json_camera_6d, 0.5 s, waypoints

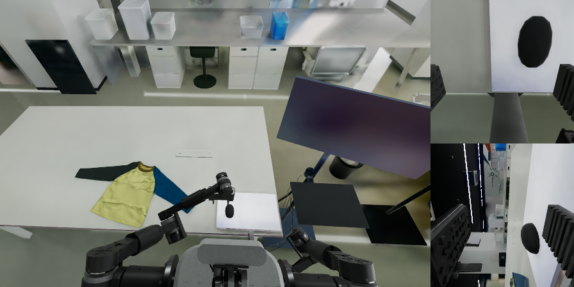R 201 510 1175, 6 -76 65, 3 65 76, 52. L 32 344 1230, 0 65 76, 100 3 -3, 79. Camera 1336, -1 -64 -77
{"right": {"position": [0.201, 0.510, 1.175], "rotation": [0.998, 0.025, -0.057, 0.027, 0.652, 0.758], "gripper": 0.052}, "left": {"position": [0.032, 0.344, 1.230], "rotation": [0.040, -0.764, 0.645, 0.999, 0.028, -0.028], "gripper": 0.079}}

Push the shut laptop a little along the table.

{"right": {"position": [0.201, 0.510, 1.175], "rotation": [0.998, 0.025, -0.057, 0.028, 0.652, 0.758], "gripper": 0.052}, "left": {"position": [0.023, 0.333, 1.219], "rotation": [0.037, -0.767, 0.640, 0.999, 0.029, -0.022], "gripper": 0.080}}
